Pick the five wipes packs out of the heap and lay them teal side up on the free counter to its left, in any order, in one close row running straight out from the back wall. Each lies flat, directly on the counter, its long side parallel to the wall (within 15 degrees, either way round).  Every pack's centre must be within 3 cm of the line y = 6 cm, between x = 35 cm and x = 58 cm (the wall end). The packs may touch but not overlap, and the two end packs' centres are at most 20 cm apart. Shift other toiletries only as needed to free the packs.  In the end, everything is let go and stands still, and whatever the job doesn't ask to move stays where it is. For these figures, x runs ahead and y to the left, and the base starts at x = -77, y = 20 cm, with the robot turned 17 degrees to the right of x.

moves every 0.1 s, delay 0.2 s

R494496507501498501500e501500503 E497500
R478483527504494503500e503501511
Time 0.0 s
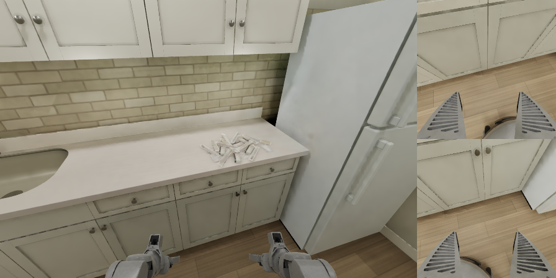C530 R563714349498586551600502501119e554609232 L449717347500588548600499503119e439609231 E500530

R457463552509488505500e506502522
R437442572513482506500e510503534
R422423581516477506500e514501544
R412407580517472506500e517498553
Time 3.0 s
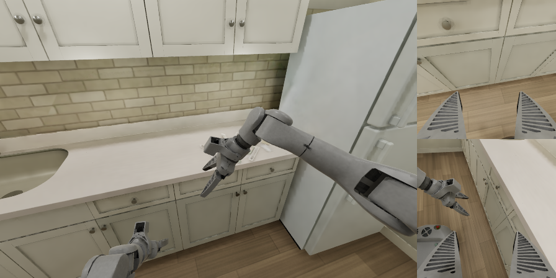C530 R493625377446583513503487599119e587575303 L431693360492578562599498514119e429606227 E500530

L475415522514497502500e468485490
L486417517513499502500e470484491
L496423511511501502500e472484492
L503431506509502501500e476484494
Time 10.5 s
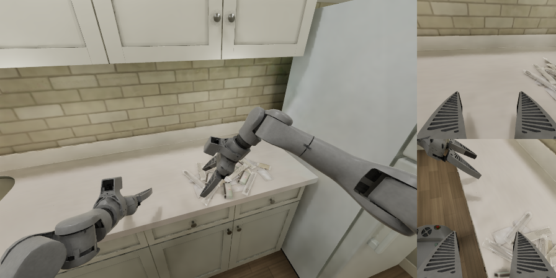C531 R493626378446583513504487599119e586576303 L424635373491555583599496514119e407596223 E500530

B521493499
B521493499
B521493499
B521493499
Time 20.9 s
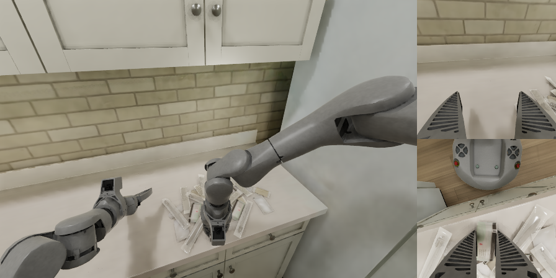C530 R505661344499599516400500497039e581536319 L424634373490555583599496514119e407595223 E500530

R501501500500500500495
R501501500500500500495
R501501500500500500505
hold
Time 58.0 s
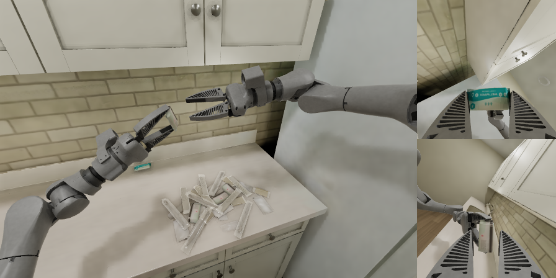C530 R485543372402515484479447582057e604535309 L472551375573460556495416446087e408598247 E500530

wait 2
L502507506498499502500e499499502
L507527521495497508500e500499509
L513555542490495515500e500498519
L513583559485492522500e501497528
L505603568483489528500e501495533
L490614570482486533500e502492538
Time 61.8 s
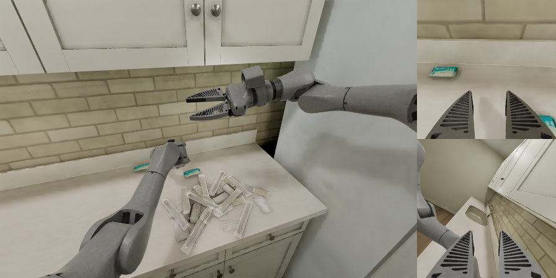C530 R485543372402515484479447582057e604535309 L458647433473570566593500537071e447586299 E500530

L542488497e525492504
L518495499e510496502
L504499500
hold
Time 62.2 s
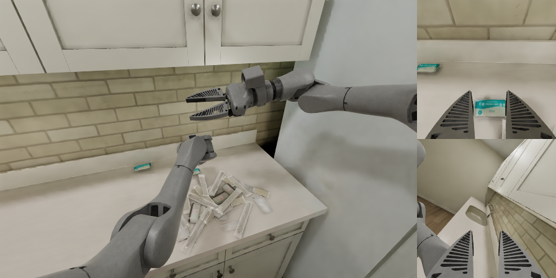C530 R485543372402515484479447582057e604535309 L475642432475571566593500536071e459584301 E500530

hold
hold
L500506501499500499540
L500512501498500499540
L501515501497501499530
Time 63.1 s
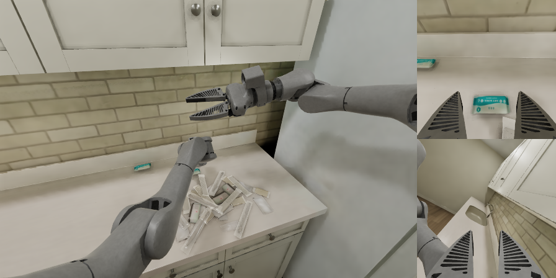C530 R485543372402515484479447582057e604535309 L475648432475574563594502535117e458581303 E500530

L501512501
L502509502498500498500
L502509501
L502507502499501499500
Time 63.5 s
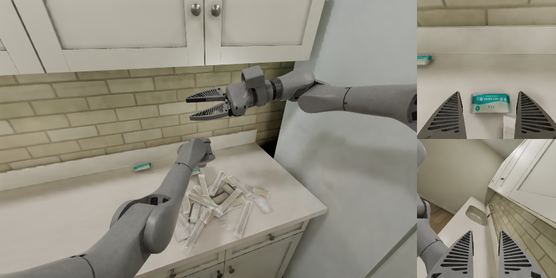C530 R485543372402515484479447582057e604535309 L475653432477576561594501535117e458579305 E500530

L502507501
L501504501
L501504500499500499500
L501505501498500499500
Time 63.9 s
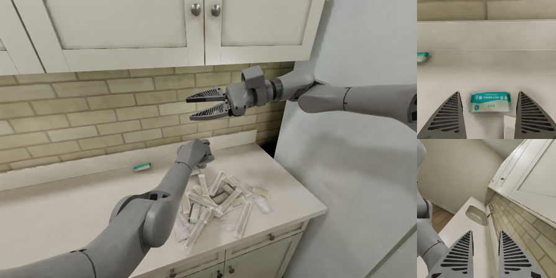C530 R485543372402515484479447582057e604535309 L475655433477577560594501534117e457577306 E500530

L502505501
L503504501499501498500
L502504500e494493506
L501505500498500499500e495491507
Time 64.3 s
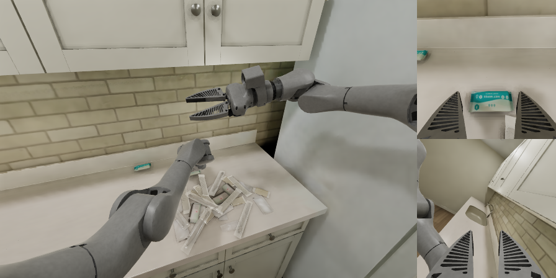C530 R485543372402515484479447582057e604535309 L475657433478578559594501534117e457575308 E500530

L493504501e498491506
L502501501
L503502501499500498500
L501504500
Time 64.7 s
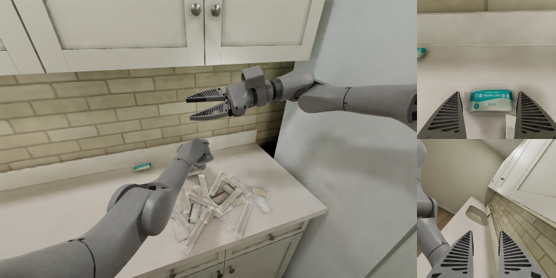C530 R485543372402515484479447582057e604535309 L475659433478579558594501534117e456573310 E500530

L501502501
L502503500
L502504500499500499500
L502504500e498490506
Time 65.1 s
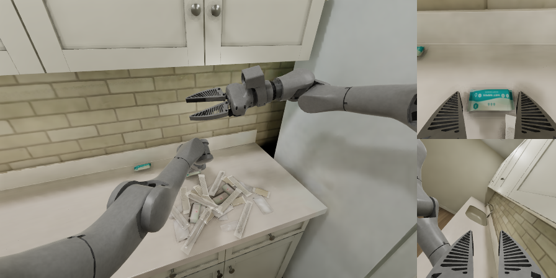C530 R485543372402515484479447582057e604535309 L475660433479580557594501534117e456571311 E500530

L502502501499501499500
L496502501
L499502501499500499500
L502502500
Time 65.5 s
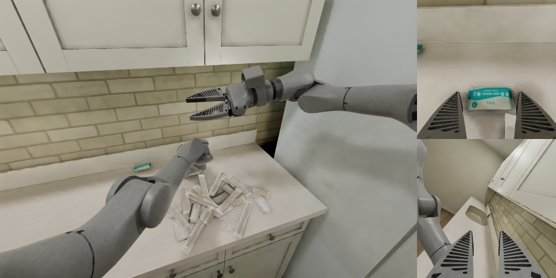C530 R485543372402515484479447582057e604535309 L475661433479580556594501534117e455569312 E500530

L503501501
L503501500
L503500500
L503501500
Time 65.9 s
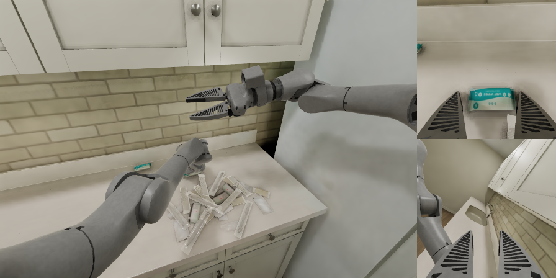C530 R485543372402515484479447582057e604535309 L474661433479581555594501534117e455567313 E500530

L502503498
L502502499
hold
hold
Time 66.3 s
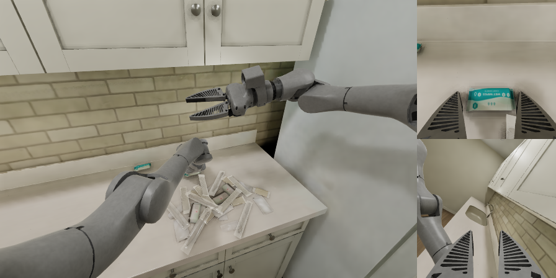C530 R485543372402515484479447582057e604535309 L475661433480581555594501534117e455567313 E500530

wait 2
L500500500500500500495
L500499500500500500495
L500499500500500500490
L499500500500500500490
L499501499499500500490
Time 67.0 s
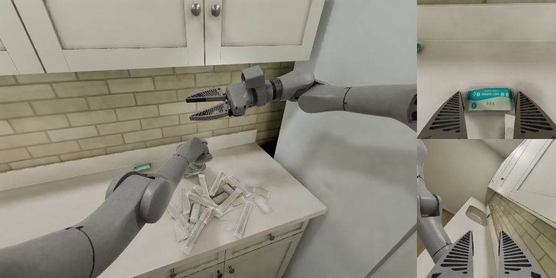C530 R485543372402515484479447582057e604535309 L475661433480581555594500534108e455567313 E500530

L499501499499500500490
L500500500500500500490
L500500500500500500490
L500501500500500500490
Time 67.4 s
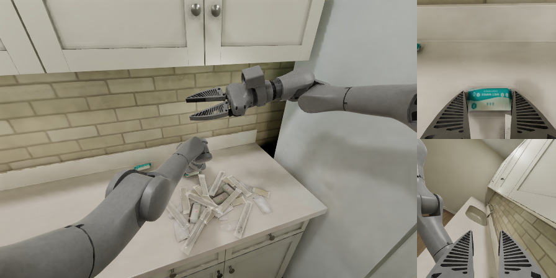C530 R485543372402515484479447582057e604535309 L475661433480581555594500534091e455566314 E500530

L500501500500500500490
L500501499500500500490
L500501499500500500495
L500501499500500500495
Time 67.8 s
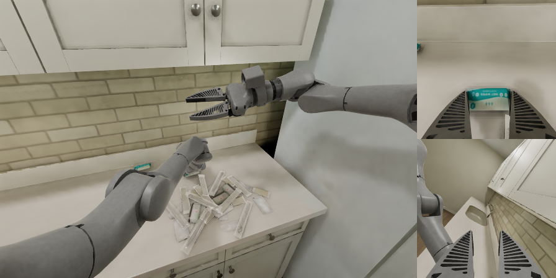C530 R485543372402515484479447582057e604535309 L475661433480581555594500534088e455566314 E500530

L499501499500500500495
L499501499500500500505
hold
hold
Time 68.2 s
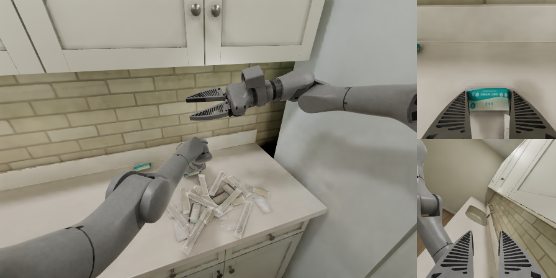C530 R485543372402515484479447582057e604535309 L476661433480581555594500534089e455567313 E500530

hold
L499492500
L499483500
L501474502505500502500
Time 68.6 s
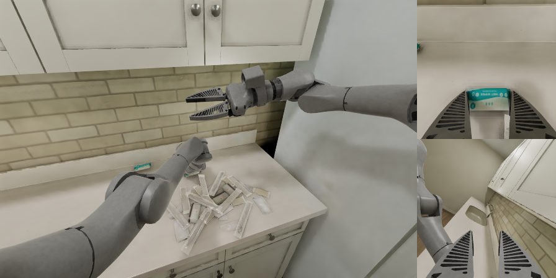C530 R485543372402515484479447582057e604535309 L475661432480581555594500534089e455569312 E500530

L501470502509500503500
L502473499510500503500
L500474499510500504500
L500485499506500503500
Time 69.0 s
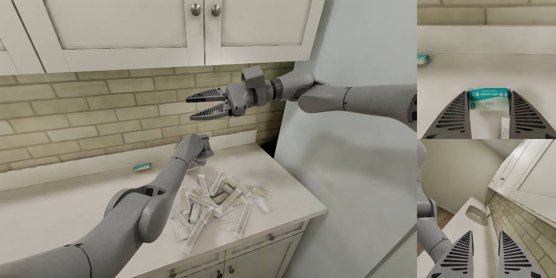C530 R485543372402515484479447582057e604535309 L475649433478575562594500534089e454577307 E500530

L500496499
L499498501
L499497502
L499496502
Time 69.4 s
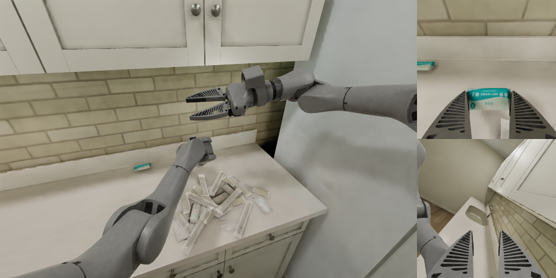C530 R485543372402515484479447582057e604535309 L475646433476572565594500534089e454582303 E500530

L500497501
hold
hold
hold
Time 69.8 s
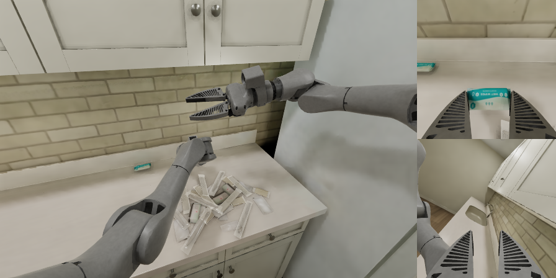C530 R485543372402515484479447582057e604535309 L475645433476571566594500534089e454582303 E500530

L492503501e495502499
L469509503e481505496
L440515504500499499500e463509492
L413516502e448511487
L398511498501499499500e439509481
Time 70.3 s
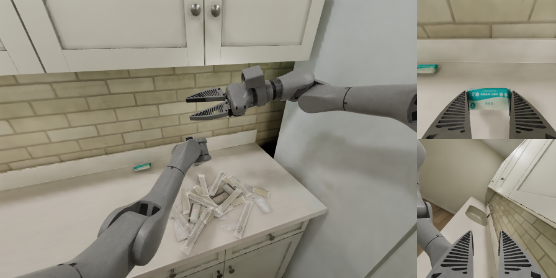C530 R485543372402515484479447582057e604535309 L464647434476571566594500534089e446583301 E500530

L394503494502501501500e435505476
L399494489503502502500e438499473
L414488487502502503500e446494474
L435486488501502503500e459492480
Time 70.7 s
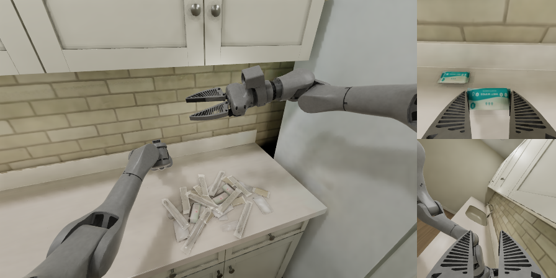C530 R485543372402515484479447582057e604535309 L425648434477569569594498533088e425585295 E500530

L461489492e474493487
L484495496e488497493
L498500499
L503501500
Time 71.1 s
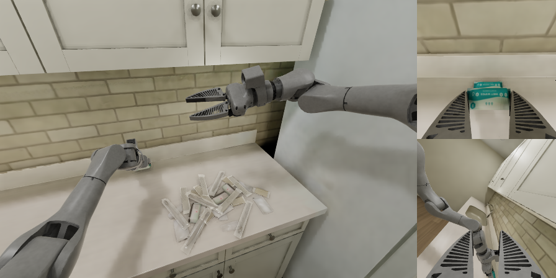C530 R485543372402515484479447582057e604535309 L406644430476567570595501532088e413583289 E500530

L503500500
L502500500
L502500500
L502501500
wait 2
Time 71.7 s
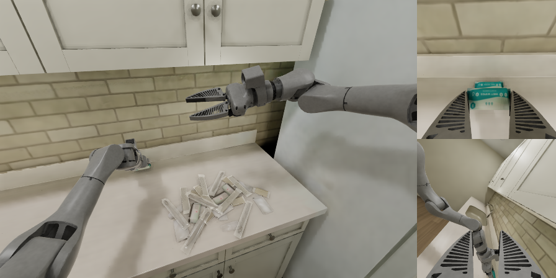C530 R485543372402515484479447582057e603535309 L407644430476568570595501532088e412583289 E500530

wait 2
R497506499500500499500e499501501
R491520495501498495500e494501504
R484542488502495489500e488501508
R479562483502493484500e481502511
R477578479503491480500e475503514
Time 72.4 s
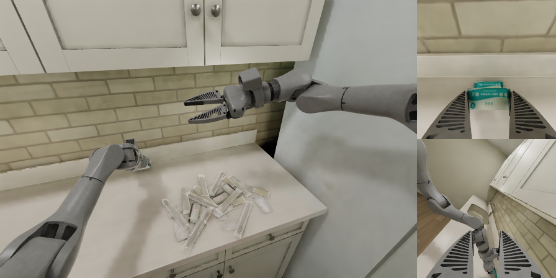C530 R482551370404523482472447580057e601535311 L407644430477568570595500532088e412583289 E500530

R479590476505489477500e470503515
R484597474507488474500e465504515
R491599476509487472500e462504514
R498599480511486471500e458505513
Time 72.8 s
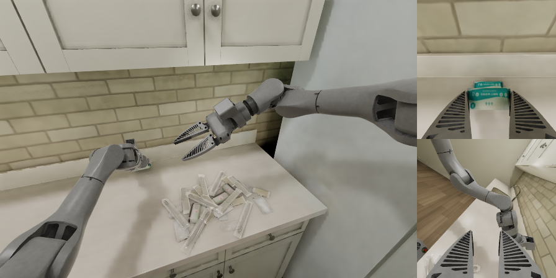C530 R474586360420554472445455570057e590536316 L407644430477568570595500532088e412583289 E500530

R505595486514484472500e456505511
R510585494516484473500e456506508
R513574503518484475500e457506505
R513562510518485477500e459506502
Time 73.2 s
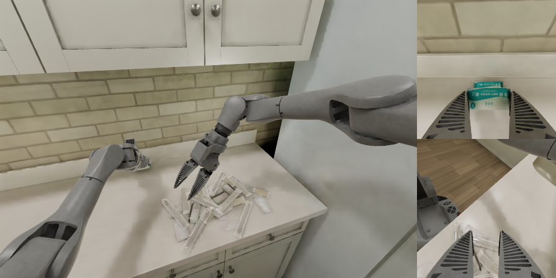C530 R478624356456586473417472548057e574537320 L407644430477568570595500532088e412583289 E500530

R511549516518485480500e460506500
R506536520517486483500e463505498
R503526521516487486500e468505497
R499517519514489489500e474504496
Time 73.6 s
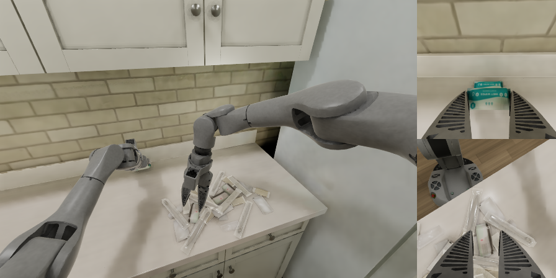C530 R484645363488599491403490524057e560539321 L407644430477568570595500532088e412583289 E500530

R498511514510492492500e481504497
R498507509506495496500e488503498
R499504503502498498500e495502499
R500503501
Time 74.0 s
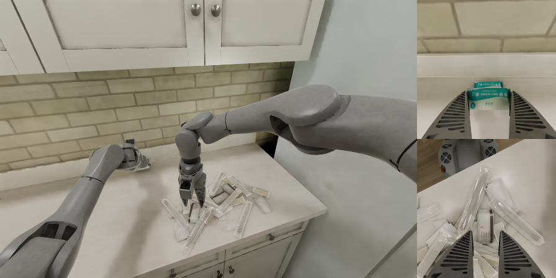C530 R483650369500600506401499512057e551540320 L407644430477568570595500532088e412583289 E500530

R501502499
R502503498
R502502498
R502502498
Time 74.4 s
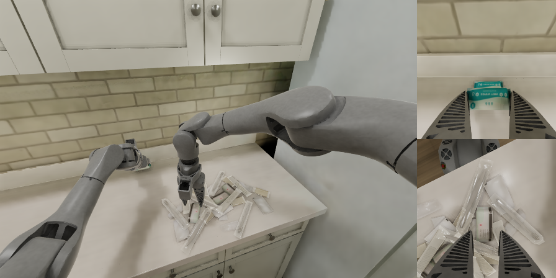C530 R483650370500600506401499512057e550540320 L407644430477568570595500532088e412583289 E500530

R501502499
hold
hold
hold
hold
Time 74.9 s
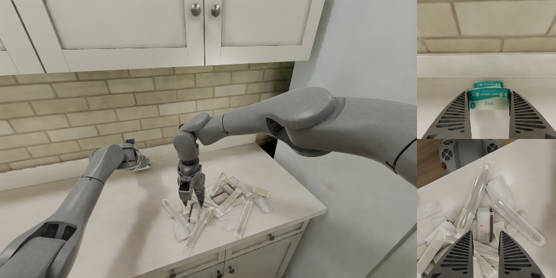C530 R483651369500600506401500511057e550541320 L407644430477568570595500532088e412582289 E500530

R500502500500500500495 L500506501498501499500
R500504500500500500495 L499512502496500499500
R500505500501500500491 L499513503494500499500
R499505501501500500494 L500511504494500498500
R499504502 L499508504495500498500
R500504502 L500508504496500499500
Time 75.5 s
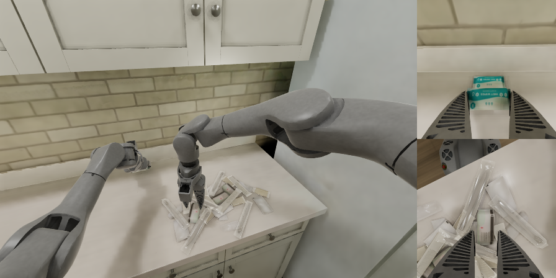C530 R483652369501600506401500511046e550541319 L407651430479573564595500531088e413579293 E500530

R500504502 L499507504496500499500
R499504502 L499506504496500499500
R499504502 L499505504497500500500
R499503502 L499504503497500500500
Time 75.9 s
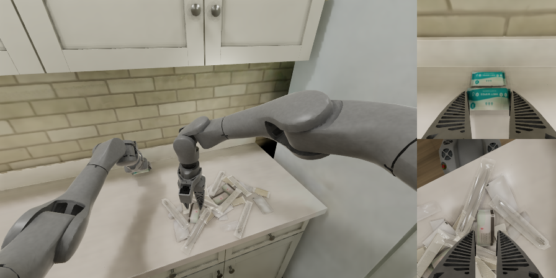C530 R483654369501600506401500512046e550542319 L407655431481578560595499532088e414574298 E500530

R499504503 L499503504
R499506502 L498501505
R499506501 L498502505
R499505501 L498502505
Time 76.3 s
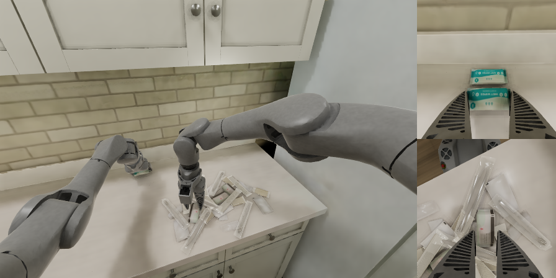C530 R483655369501600506401500512046e549543319 L407657431481580557595500531088e415571302 E500530

R499505501 L499501504
R500505501 L499500504
R500504502 L498501504
R499504502 L498500504
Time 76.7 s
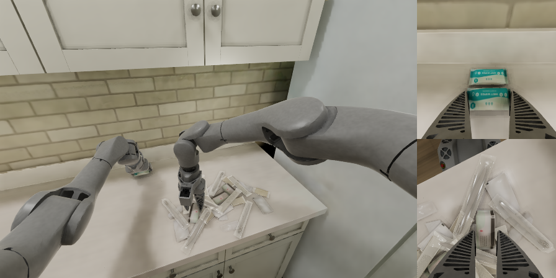C530 R483657369501600506401500512046e548545319 L406659432481580557595500531088e416570303 E500530

R499503501 L498500504
R499503501 L499500504
R499503502 L499499503
R499503502 L499499503
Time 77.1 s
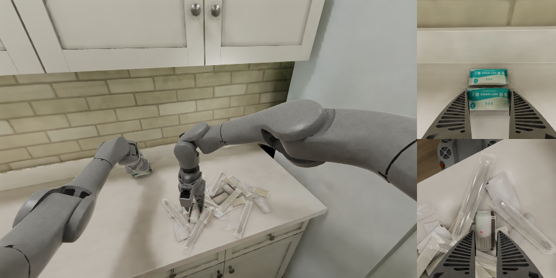C530 R483659369501600506401500512046e548546318 L406660433481580557595500532088e416569304 E500530

R499503501 L499500503
R499503501 L499500504
R499503502 L499500504
R500503502 L499500503
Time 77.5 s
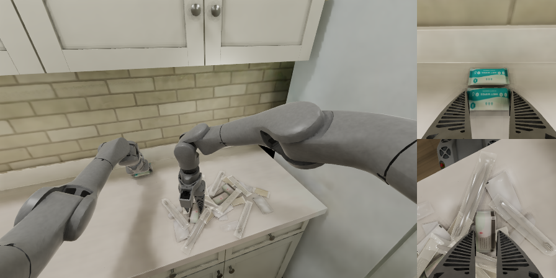C530 R483660369501600506401500512046e548546318 L406661433481580557595500532088e417568304 E500530

R500503501 L499501502
R499503501 L499501502
R499503501 L499501502
R499501502
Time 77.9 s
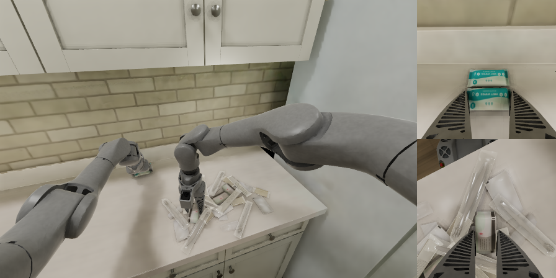C530 R483661369501600506401500512046e548547318 L406661434481579558595500532088e417568305 E500530

R499500502
hold
hold
hold
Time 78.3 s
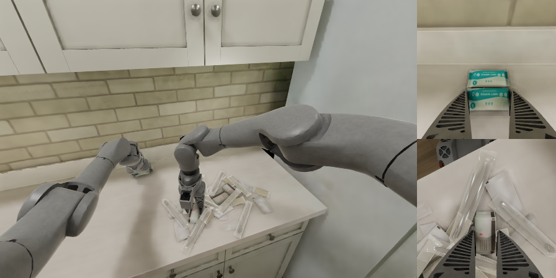C530 R483661369501600506401500512046e547547318 L406661435481579558595500532088e418567305 E500530

hold
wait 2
R500500500500500500495 L499501500500500501529
R500500500500500500495 L499501500500500501529
R500500500500500500490 L499500500500500501518
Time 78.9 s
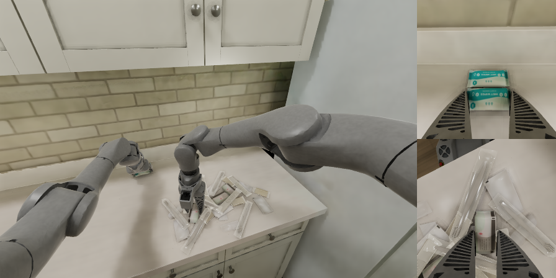C530 R483661369501600507401500512044e547548318 L406661435481579558595500532098e418567305 E500530

R500501500500500500490
R500501500500500500490
R500500500500500500495
R500500500500500500495
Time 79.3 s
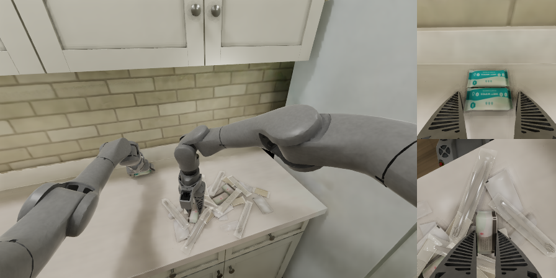C530 R483661369501600507401500512039e547548318 L406661435481579558595500532115e418567305 E500530

R500500500500500500495
R500500500500500500505
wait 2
R500485500 L500485500
R500471500 L500470500
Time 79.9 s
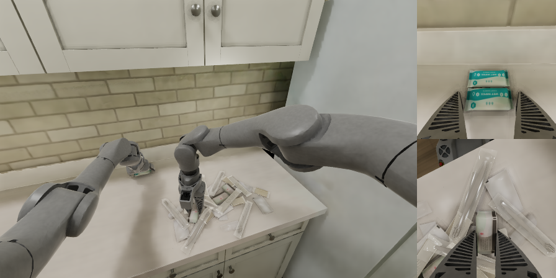C530 R483661369501600507401500512039e548546318 L406661435480579558595500532115e417568305 E500530

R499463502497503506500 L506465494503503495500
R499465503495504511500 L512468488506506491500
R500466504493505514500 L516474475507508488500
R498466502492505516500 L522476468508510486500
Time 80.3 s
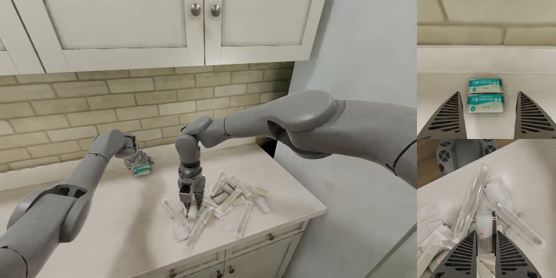C530 R482650369494600503401493513039e554541320 L408647434487577563596493528115e412572298 E500530

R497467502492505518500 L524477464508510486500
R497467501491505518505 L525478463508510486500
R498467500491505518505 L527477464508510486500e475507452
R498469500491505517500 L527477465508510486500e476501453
